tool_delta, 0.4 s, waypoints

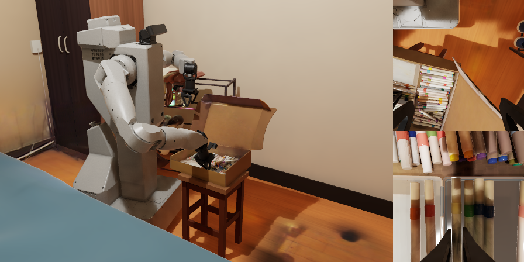R 62 851 1746, 24 92 31, 80 0 -60, 12. L -42 576 2059, -4 100 -3, 34 4 94, 89. Camera 877, 0 34 94, 100 0 0

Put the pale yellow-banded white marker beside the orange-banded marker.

R497497506501500499501 L500500500500500500499
